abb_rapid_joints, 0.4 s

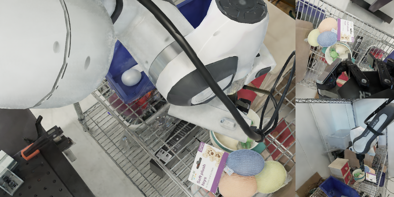R joints -8 26 1 -111 -3 137 -35, 625 -76 175, 1 -2 -100, -50 86 -2, 48. Camera 328 -250 885, 27 36 -89, 79 -61 0
MoveAbsJ [-7.7,26.1,1.3,-110.6,-2.6,137.3,-34.9], vmax, fine, tool0;
g_MoveTo 47.9;

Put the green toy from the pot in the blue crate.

MoveAbsJ [-9.5,39.5,2.0,-90.8,-1.8,130.2,-41.0], vmax, fine, tool0;
g_MoveTo 48.5;
